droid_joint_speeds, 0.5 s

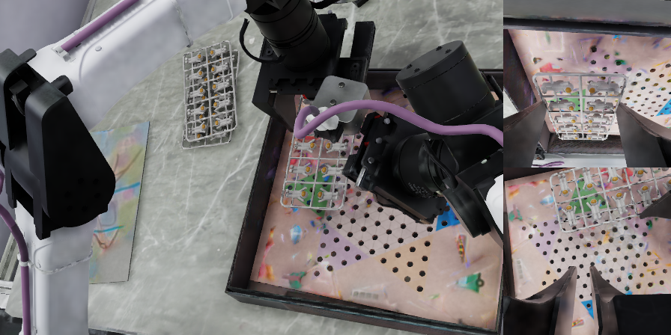R joints 36 92 47 2 -33 -26, 265 -14 79, 16 80 -58, 98 -22 -2, 16. L joints -31 134 119 -75 -1 -30, 359 74 64, 1 1 -100, -1 -100 -1, 76. Camera 2 -200 718, 36 44 -82, 21 -90 -39

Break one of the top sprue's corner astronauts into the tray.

[0.08, 0.21, 0.13, 0.07, -0.01, 0.01, 0.82, 0.00, 0.02, 0.00, 0.00, 0.00, 0.01, 0.59]
